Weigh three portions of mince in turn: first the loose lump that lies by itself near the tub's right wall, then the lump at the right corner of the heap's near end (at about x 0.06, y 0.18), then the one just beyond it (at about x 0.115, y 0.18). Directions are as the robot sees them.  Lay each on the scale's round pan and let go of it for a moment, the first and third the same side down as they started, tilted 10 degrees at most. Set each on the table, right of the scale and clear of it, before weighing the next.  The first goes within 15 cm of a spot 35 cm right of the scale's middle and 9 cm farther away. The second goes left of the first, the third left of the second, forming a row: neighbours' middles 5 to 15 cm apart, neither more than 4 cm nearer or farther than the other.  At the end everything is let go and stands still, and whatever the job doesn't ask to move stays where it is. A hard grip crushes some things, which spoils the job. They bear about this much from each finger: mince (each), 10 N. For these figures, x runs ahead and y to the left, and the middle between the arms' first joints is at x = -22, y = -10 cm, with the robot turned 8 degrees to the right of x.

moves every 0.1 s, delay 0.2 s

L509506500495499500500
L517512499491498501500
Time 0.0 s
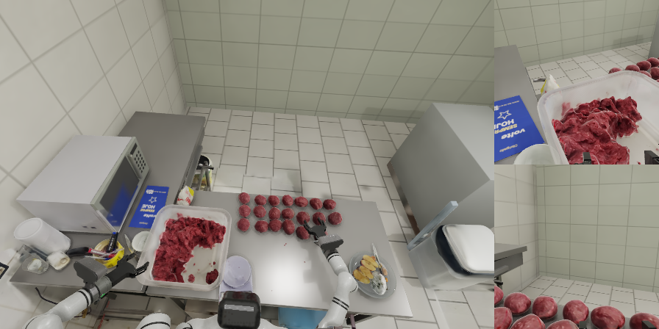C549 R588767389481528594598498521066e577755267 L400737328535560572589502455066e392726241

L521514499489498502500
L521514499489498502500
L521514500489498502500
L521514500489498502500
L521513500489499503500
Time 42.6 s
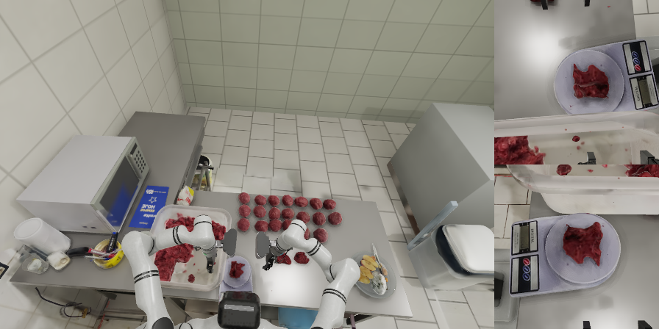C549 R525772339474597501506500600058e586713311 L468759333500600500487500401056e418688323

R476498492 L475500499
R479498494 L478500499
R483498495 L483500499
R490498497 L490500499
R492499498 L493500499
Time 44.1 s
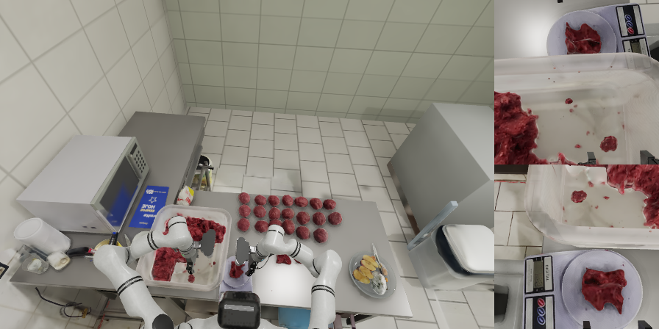C549 R507771333474597501504500600058e572713317 L449760332500600500488500401056e402688313

hold
hold
R493505501
R486510501
R482514500
R482516500
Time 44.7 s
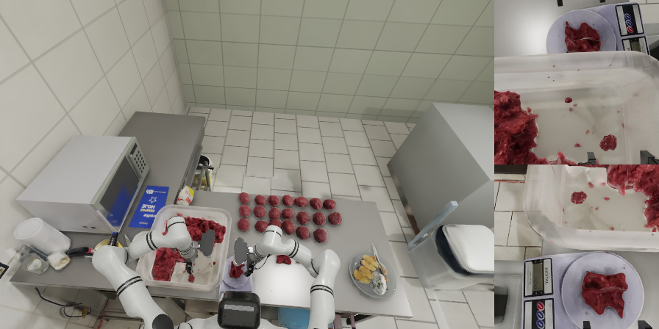C549 R505773333474597501504500600058e571714317 L449760332500600500488500401056e401688313

R484518500
R486519500
R490521500
R492522500
R495518499
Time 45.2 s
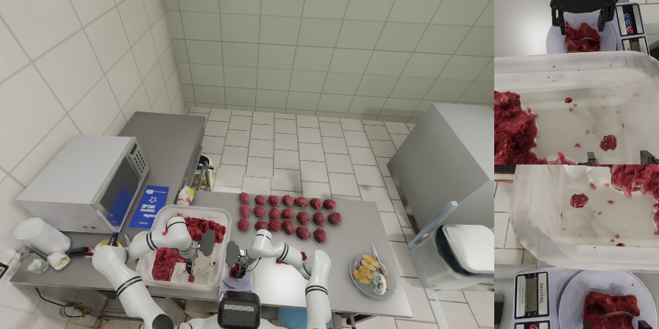C549 R497782334474597501504500600058e565718316 L449760332500600500488500401056e401688313

R496513499
R498507500500501500495
R500503500500501500495
R500500500500500500494
R500500500500500500494
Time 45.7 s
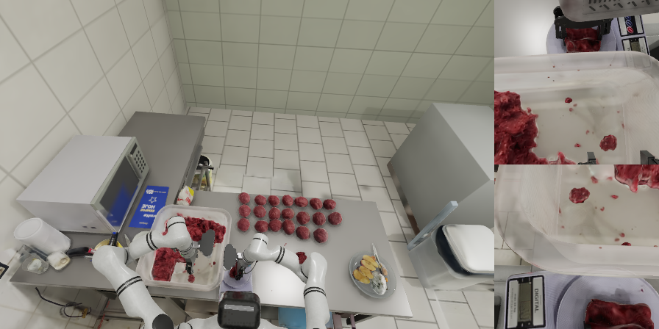C549 R495788334474597501505500600055e563722315 L449760332500600500488500401056e401688313

R500500500500500500494
R500500500500500500494
R500500500500500500494
R500500500500500500494
R500500500500500500494
